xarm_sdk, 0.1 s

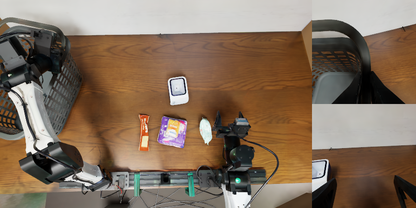R 242 -261 184, 99 -7 -10, -7 -100 2, 81. L 455 375 314, 77 -19 -61, -27 -96 -4, 13. Camera 39 30 944, 32 0 -95, -2 -100 0
right.set_servo_cartesian([242.1, -261.0, 184.0, 166.1, -84.4, 10.1])
right.set_gripper_position(710)
left.set_servo_cartesian([455.0, 374.7, 314.3, -176.1, -52.4, -19.1])
left.set_gripper_position(115)

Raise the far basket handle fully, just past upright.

right.set_gripper_position(706)
left.set_servo_cartesian([445.1, 371.4, 316.4, -182.6, -62.8, -14.5])
left.set_gripper_position(63)
